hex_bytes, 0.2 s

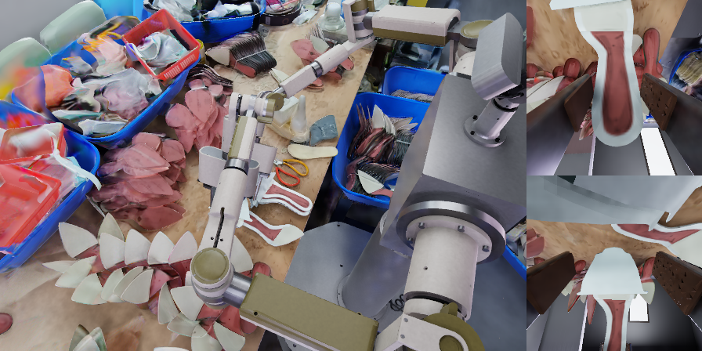R -70 973 626, -24 70 -68, 96 6 -28, 83. L -104 833 475, -14 91 -39, 92 -3 -38, 52. Camera 1073, 0 81 58, 100 0 0

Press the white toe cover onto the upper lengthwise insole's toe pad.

80D80180C800800800000800800800800800800B1E
